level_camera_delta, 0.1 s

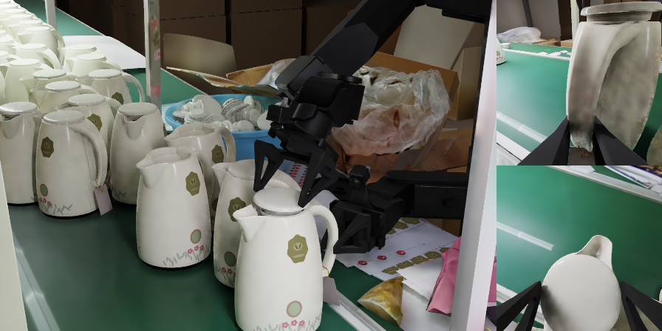R 50 433 1033, -43 75 -51, -76 0 64, 83. L 136 543 1072, -61 8 -79, -79 0 61, 21. Camera 664, 0 35 94, 100 0 0

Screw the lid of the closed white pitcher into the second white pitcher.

R506512502502500499517 L500500500500500500479
